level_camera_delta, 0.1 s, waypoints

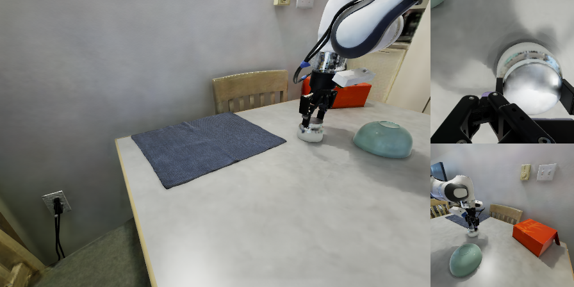R 323 284 633, 0 100 0, -88 0 -48, 63. Camera 343, 0 50 87, 100 1 0

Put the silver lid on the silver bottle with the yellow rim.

R499506501500500500487
